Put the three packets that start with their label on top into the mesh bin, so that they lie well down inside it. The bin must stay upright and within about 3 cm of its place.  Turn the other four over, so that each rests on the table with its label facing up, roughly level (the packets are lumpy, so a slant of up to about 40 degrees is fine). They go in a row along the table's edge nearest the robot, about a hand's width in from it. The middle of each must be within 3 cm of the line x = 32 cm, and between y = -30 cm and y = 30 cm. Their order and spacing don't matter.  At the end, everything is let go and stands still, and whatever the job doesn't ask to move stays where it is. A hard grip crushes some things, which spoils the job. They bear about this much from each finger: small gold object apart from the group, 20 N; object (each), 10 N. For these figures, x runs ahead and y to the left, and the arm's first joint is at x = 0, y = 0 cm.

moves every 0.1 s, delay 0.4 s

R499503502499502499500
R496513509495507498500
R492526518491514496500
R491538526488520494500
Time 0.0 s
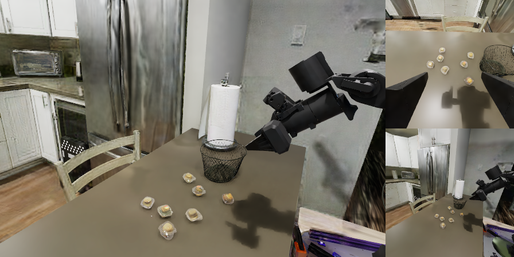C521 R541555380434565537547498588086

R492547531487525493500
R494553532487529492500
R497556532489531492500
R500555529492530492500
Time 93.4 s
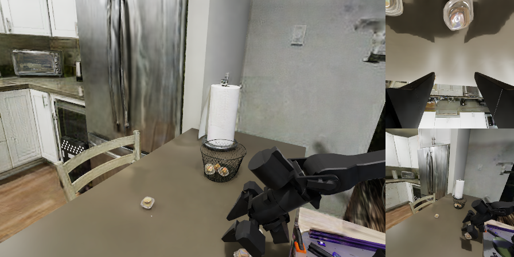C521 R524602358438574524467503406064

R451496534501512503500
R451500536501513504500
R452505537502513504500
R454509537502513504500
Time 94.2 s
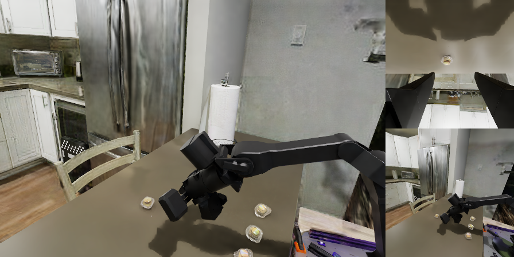C521 R488601383443568546440503420064

R481515522501508503500
R487513517501506502500
R493508510501503501500
R497502504
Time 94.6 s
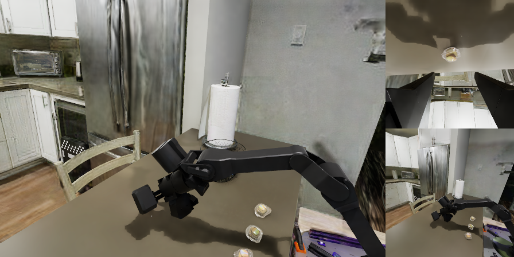C521 R475608395447564556428501431064

hold
hold
hold
hold
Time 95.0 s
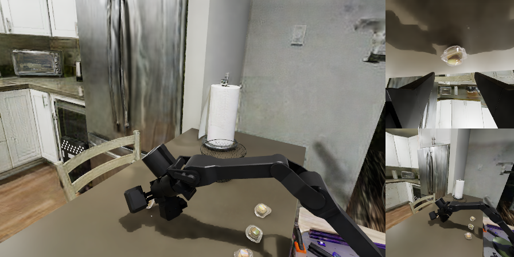C521 R472612400450563559424501435064

R499509501
R499525501500501501500
R500531500
R500520500
R500505500
R500498500
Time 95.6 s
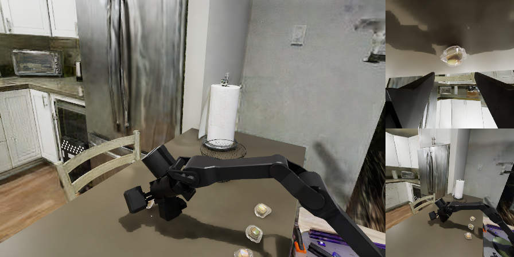C521 R471614400449562559424501435064

hold
hold
R500499500501500501495
R500500500501500501495
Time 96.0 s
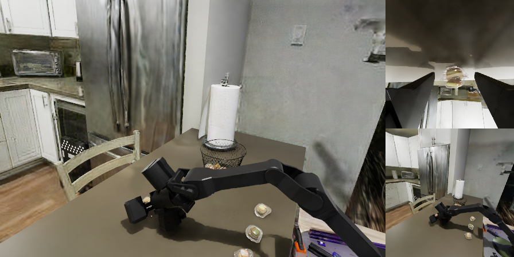C521 R472621400450562560424501435064

R500501500500500500495
R500500500500500500495
R499500500500500500495
R500501501500500500495
R500500501500500500495
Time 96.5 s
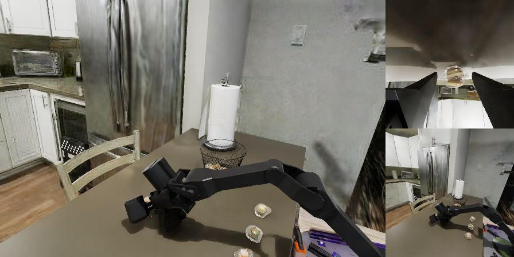C521 R472620400449562560424500435058

R500501500500500500495
R500500500500500500495
R500500500500500500495
R500499500500500500495
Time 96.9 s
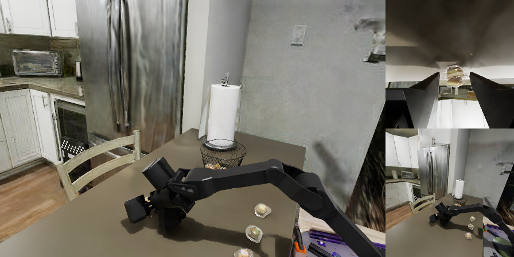C521 R472620400449562560424500435045

R500500500500500500495
R500500500500500500495
R500500500500500500495
R500500500500500500495
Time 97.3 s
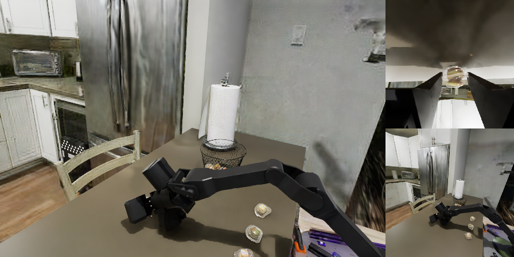C521 R472620400449562560424500435037

R500499500500500500508
hold
hold
hold
